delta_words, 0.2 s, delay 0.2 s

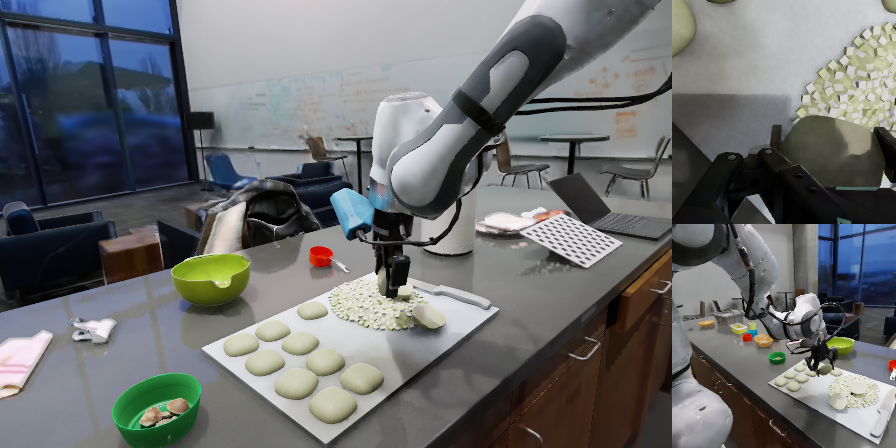R 82 307 706, -7 97 24, -17 -25 95, 68. Camera 429, -1 26 97, 100 4 0

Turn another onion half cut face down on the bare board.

R left 31 down 21 away 1 tipaway 4 ccw 9 tipright 19 close 20
